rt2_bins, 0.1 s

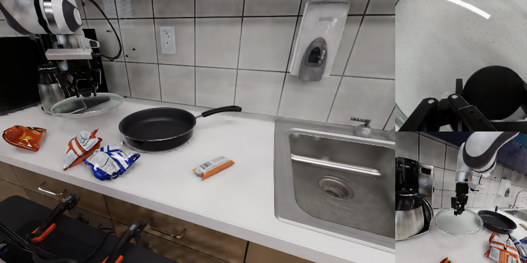R 562 359 125, -1 -1 -100, -58 82 0, 58. Camera 9 -328 361, 83 31 -47, 35 -94 0

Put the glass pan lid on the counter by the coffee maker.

0 128 128 118 128 128 128 203
